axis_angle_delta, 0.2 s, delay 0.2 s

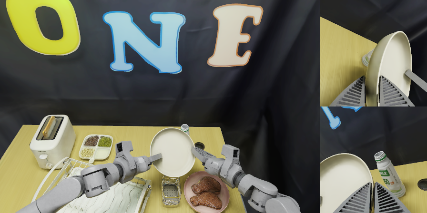R 585 -207 191, 79 50 -35, 33 -83 -44, 6. L 545 -37 189, 63 -56 -54, -12 -76 64, 27. Camera 0 -22 963, 75 -3 -66, -1 -100 3

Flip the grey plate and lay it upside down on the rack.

right position: 0.0 0.0 0.0; rotation: 0.40 -0.17 0.90 0.1; gripper: 4.0
left position: 0.0 0.1 -0.2; rotation: 0.78 0.36 0.52 0.2; gripper: 0.0
